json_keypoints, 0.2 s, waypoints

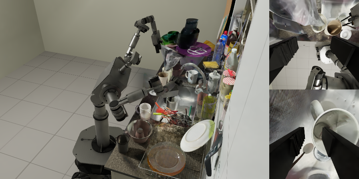R 632 42 -42, -5 30 -95, 96 29 4, 38. L 523 358 292, 25 -5 -97, -16 -99 1, 72. Base. Head -2 42. Camera 552 -1678 1236, -10 82 -56, 99 12 0
{"right": {"points": [638.3, 5.4, 72.0, 604.5, 33.3, -43.4, 660.0, 50.1, -41.0]}, "left": {"points": [492.9, 364.3, 408.3, 515.9, 313.1, 292.7, 530.3, 403.5, 291.8]}, "base": [0.0, 0.0, 0.000], "head": [-0.036, 0.734]}

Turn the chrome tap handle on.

{"right": {"points": [638.5, 2.6, 79.3, 605.0, 30.6, -36.1, 660.2, 47.3, -33.7]}, "left": {"points": [492.8, 363.9, 408.2, 516.0, 312.9, 292.6, 530.5, 403.4, 291.9]}}
